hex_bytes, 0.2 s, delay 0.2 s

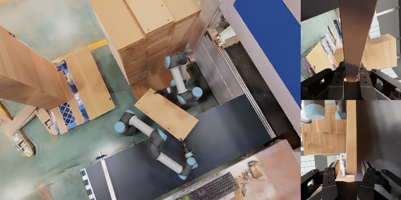R 335 1871 -61, -37 32 87, 13 95 -29, 44. L 66 2097 520, -97 7 -22, -13 -95 29, 18. Camera 1941, 0 98 20, 100 0 0

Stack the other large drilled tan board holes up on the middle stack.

8317FA81C80080080079A800800800800800800FFF
